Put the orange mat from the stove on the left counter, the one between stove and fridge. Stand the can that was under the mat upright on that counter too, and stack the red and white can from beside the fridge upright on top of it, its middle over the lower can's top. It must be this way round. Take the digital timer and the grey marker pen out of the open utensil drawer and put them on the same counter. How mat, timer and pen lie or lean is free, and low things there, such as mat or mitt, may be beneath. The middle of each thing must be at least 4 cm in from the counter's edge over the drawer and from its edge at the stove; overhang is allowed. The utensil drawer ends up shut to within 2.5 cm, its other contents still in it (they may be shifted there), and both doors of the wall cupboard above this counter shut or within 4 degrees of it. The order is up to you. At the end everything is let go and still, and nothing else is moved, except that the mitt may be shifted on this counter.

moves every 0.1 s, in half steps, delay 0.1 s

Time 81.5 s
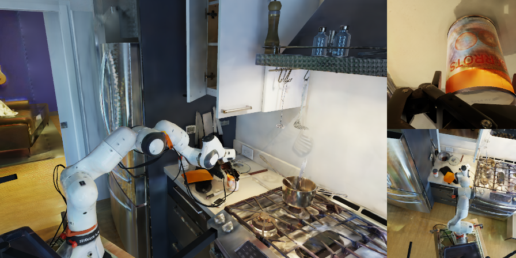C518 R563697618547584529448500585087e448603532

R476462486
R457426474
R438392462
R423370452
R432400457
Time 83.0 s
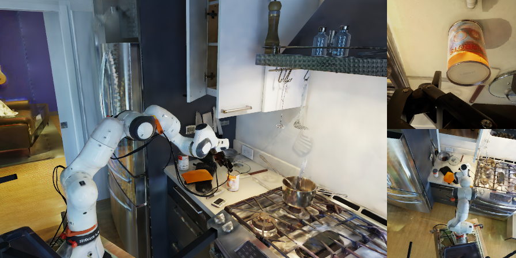C518 R552679611546584528448500585087e438584525

R505500503
R504500502
R504500502
R503502504
R503502504
R493472465501498498460
R481444426501498498460
R469420388499498497460
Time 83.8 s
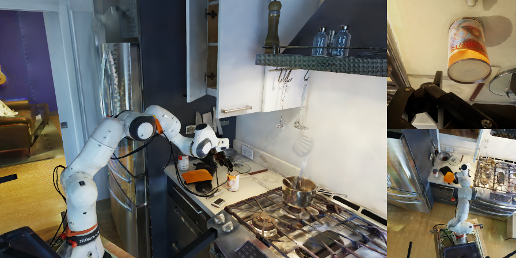C518 R552677610547583529448499586080e438582524

R455404363498496499460
R441398356498494499460
R441430394497494501460
R439434395497494501460
R437434394499494502461
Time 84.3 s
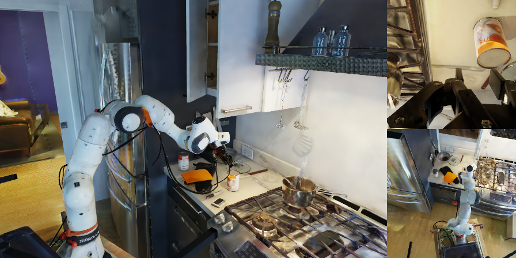C518 R550661589549582529448500586034e429569511

R440422380499492502470
R444404371500492500479
R446392372499492497488
R449378387502490496500
R453370402502490496500
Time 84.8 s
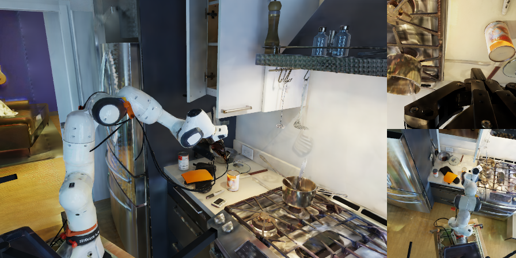C518 R545644569550581532446500584000e414559501

R463360423504488496500
R473354437506486492500
R488350458509486491500
R500346473512484490500
R513342488513482488500
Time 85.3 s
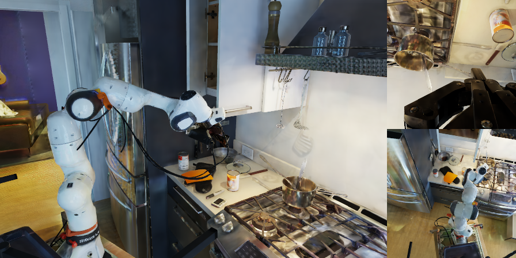C518 R542617555554576536443501582000e398554495

R521340497513482488500
R524344505514482489500
R526350511514482489500
R520384537511484492500
R514418561509486496500
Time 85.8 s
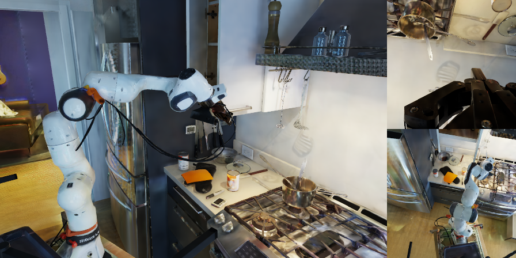C518 R545589553558569544438502579000e394554494

R503458587508488497500
R499484600506490501500
R488496604506492501500
R479496599508496497500
R469496605509496496500
